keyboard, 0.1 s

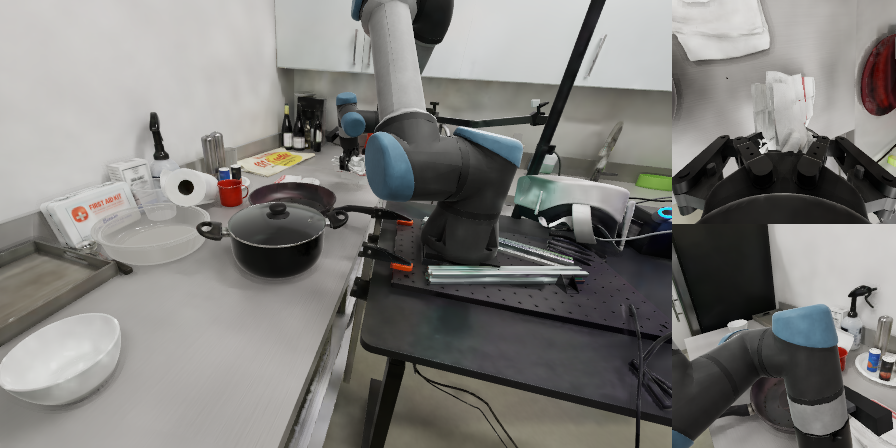R 84 334 1178, 15 95 27, 46 -31 83, 50. Camera 444, 3 46 89, 100 -6 0

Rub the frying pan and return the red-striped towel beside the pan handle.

> a3 f2 s5 k1 x39
